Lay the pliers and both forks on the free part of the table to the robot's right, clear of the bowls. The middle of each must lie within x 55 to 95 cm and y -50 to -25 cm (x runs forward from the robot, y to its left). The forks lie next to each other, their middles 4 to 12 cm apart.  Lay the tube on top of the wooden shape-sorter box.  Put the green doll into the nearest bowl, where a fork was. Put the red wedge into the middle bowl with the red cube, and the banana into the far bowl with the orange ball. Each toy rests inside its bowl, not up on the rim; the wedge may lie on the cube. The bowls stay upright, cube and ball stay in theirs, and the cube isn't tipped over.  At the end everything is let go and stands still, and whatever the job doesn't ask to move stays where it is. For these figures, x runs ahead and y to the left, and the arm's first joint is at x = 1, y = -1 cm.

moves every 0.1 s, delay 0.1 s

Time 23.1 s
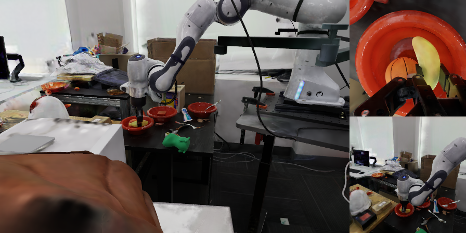C523 R456626520496598521522521405027e556494506

R498510499
R501506499
R503501498
R502498498500498500514
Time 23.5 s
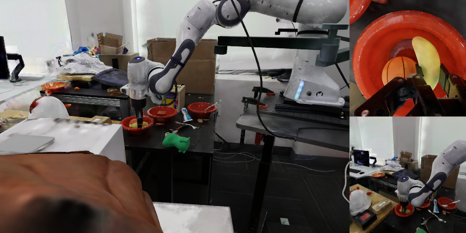C523 R456629520496598521521521405027e556497506

R501497498500498500514
R501497498500498500514
R501497499500498500507
R501497499
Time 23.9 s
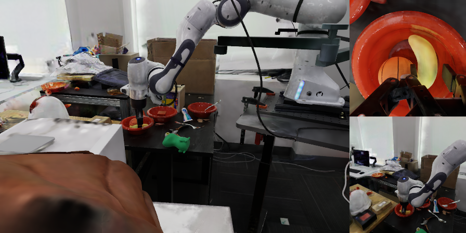C523 R456629520496598521521521405041e556497506

R501497499
R501497499
R501497500
R501497500
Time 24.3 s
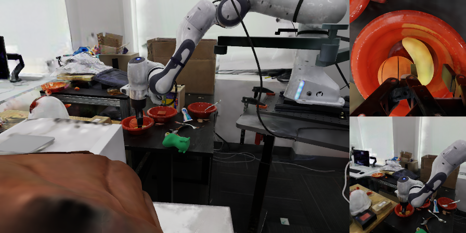C523 R456629520496598521522521405040e556497506

R502498500
R502498500
R502499499
R502500499
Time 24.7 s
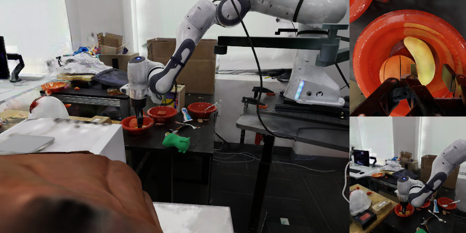C523 R456628520496598521523522405040e556496506

hold
hold
hold
hold
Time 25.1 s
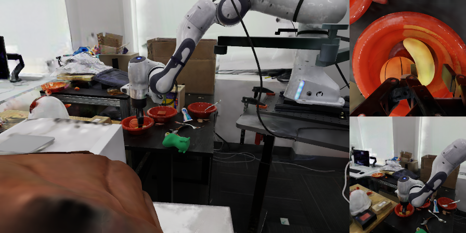C523 R457628520496598521523521405040e556495506

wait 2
R505487497
R511475495
R515462493500501500500
R518454493500503500500
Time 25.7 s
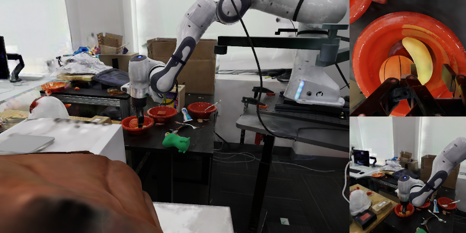C523 R457626519495598520524521405040e556492506

R522460494500511501500
R525470495499519502500
R528483496499524503500
R528492496499526504500
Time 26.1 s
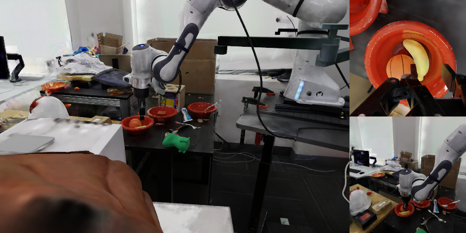C523 R461615518495598520514520403040e557479505

R527496495499526504518
R525497494499527504518
R524496494499527505516
R523495494499527505506
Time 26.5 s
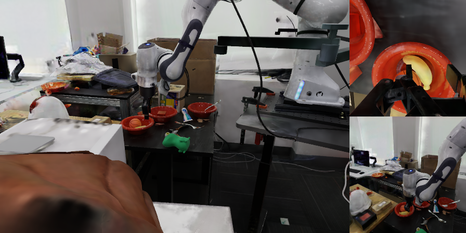C523 R467614518497598519492519402052e558473503

R523495494499527505500
R523495493499527504500
R522495492499527504500
R522496492499526504500
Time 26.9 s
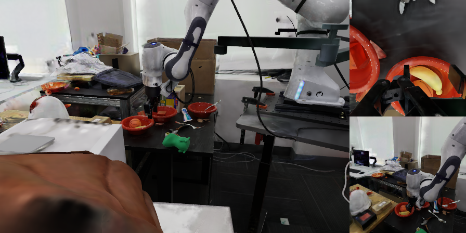C523 R474613518497598519463517409058e560468500

R522497492499526504500
R522497492499526504500
R522498491499526504500
R522498491499526504500
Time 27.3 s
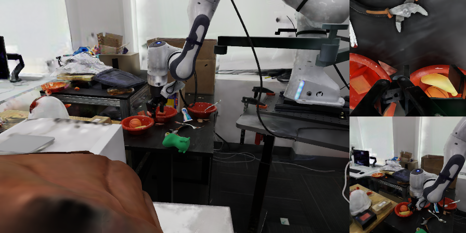C523 R481612517498598519440514421058e561464496

R522498490499526504500
R521498490500526504500
R521498490500526504500
R521498490500526504500
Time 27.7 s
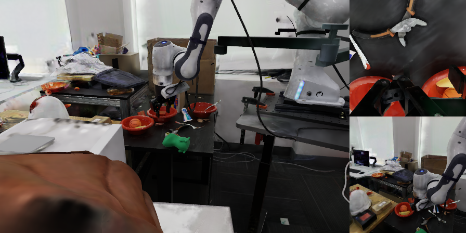C523 R487612517499598518421511440058e562461493

R521499489499526504500
R521499489499526504500
R521500490499526504500
R520500490499526504500
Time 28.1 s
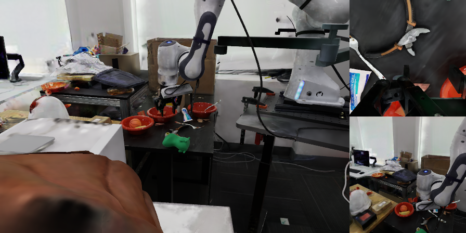C523 R493612516500598518408507463058e563458489

R519501489499525504500
R518502489499525503500
R514507490500524503500
R510511491500522503500
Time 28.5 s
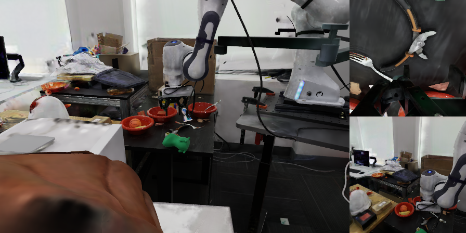C523 R499612516500598518401503488058e565456486

R505513491500517502500
R501515492500511501500
R497517493500506501500
R496519495
